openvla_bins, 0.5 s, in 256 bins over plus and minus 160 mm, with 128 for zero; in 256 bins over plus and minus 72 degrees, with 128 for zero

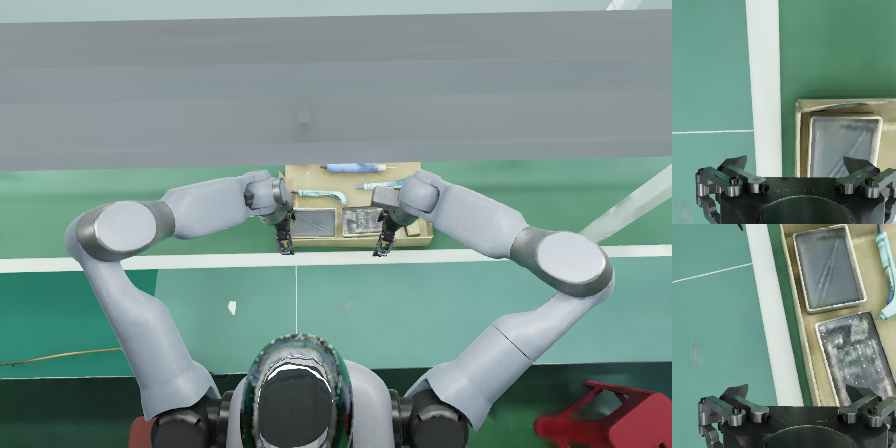R 110 41 1250, -26 37 89, 17 -89 42, 103. L -119 38 1283, 19 37 91, 0 -93 37, 103. Camera 1285, -1 -38 -92

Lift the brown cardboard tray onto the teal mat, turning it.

111 125 147 130 141 108 255 128 128 128 128 128 128 255
